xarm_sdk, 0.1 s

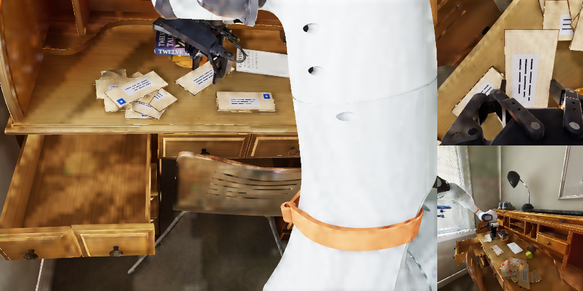R 648 -49 86, 0 -1 -100, 86 51 -1, 69. Camera -70 233 713, 58 -29 -76, -32 -94 11
arm.set_servo_cartesian([648.0, -49.3, 85.7, -179.6, 0.3, 120.4])
arm.set_gripper_position(669)

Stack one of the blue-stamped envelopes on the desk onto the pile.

arm.set_servo_cartesian([637.5, -74.8, 82.8, -180.0, 0.3, 110.8])
arm.set_gripper_position(388)
